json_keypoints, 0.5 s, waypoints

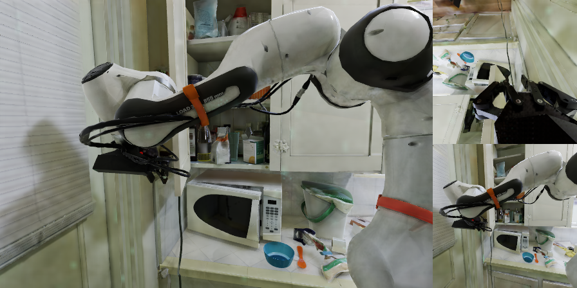R 552 258 388, 42 -45 -79, 73 68 0, 40. Camera -71 434 560, 85 -52 -10, -53 -85 -1
{"arm": {"points": [501.2, 311.7, 483.1, 529.5, 237.4, 388.3, 573.8, 278.4, 388.6]}}

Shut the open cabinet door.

{"arm": {"points": [471.7, 259.5, 481.6, 516.2, 199.4, 387.2, 530.7, 213.6, 387.2]}}
